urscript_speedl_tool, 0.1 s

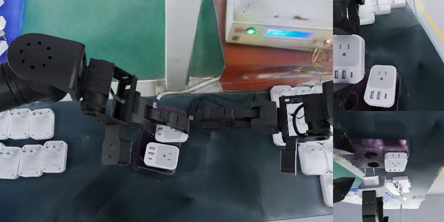R 93 653 200, -90 43 10, -43 -90 7, 45. L 16 640 172, 60 80 -2, -79 60 12, 82. Camera 757, 0 95 32, 100 0 0

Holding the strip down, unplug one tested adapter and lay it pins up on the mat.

speedl(in_tool([0.025, 0.020, -0.052, -0.25, 0.08, -0.05]), a=5) # right
rq_move(147) # right
speedl(in_tool([0.009, -0.019, -0.015, 0.52, -0.11, -0.11]), a=5) # left
rq_move(159) # left
